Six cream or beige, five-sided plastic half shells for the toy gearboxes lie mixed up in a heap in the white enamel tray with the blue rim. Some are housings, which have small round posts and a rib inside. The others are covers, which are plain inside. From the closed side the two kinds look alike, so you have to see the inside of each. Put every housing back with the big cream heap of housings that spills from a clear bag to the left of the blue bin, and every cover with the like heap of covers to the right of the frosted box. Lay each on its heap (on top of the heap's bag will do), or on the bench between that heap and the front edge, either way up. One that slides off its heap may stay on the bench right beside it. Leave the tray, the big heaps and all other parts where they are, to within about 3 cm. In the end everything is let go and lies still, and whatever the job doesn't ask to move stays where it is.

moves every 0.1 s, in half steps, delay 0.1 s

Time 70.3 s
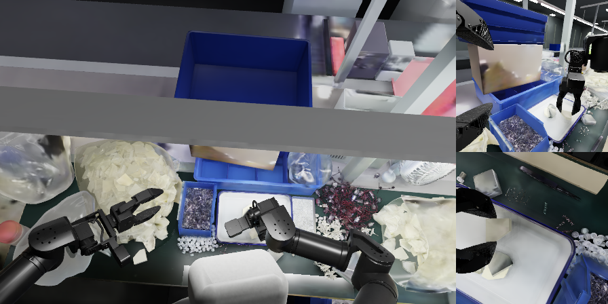C564 R533806318500600499461501592042e598727272 L456746330578533553476594477093e370686230

R501490506e505488509
R503498504
hold
hold
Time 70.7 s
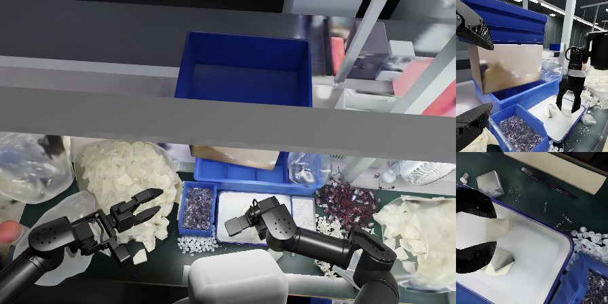C564 R533805318500600500461500592042e599725272 L456746330578533553476594477093e370686230

R494494499501498504490e502498500
R471484496498494514490e507498495
R438466492497488527490e511500492
R414444487499484538490e515500488
R392418480501480550490e520498483
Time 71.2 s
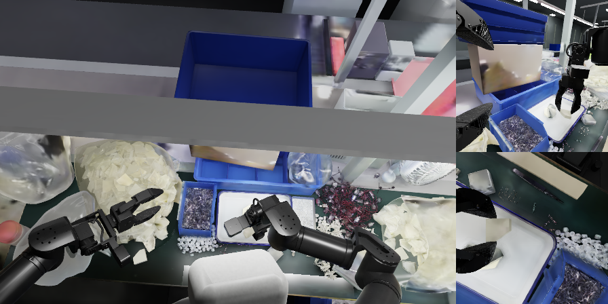C564 R524800317486599498455496589042e601725271 L456746330578533553476594477093e370686230

R384388477502480558490e524496481
R383358473505480564490e525496478
R391336470509480565490e525494476
R408326464510482563490e525494478
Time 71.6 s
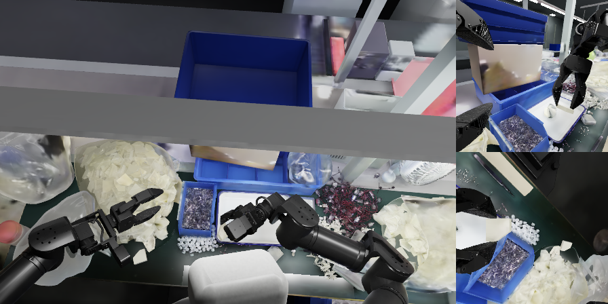C564 R496771310441580493449469580042e606724267 L456746330578533553476594477093e370686230

R428326461510484559490e523494479
R451344462509486551490e520494481
R470378470507490537490e514494486
R485426480503494522490e509498493
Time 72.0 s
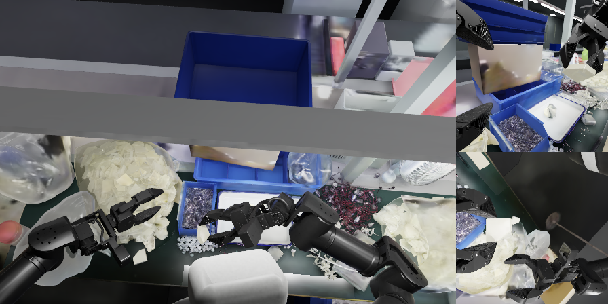C564 R484739301416554490456446572042e610722264 L456746330578533553476594477093e370686230

R495470493501498510490e503500496
R500494500
hold
hold
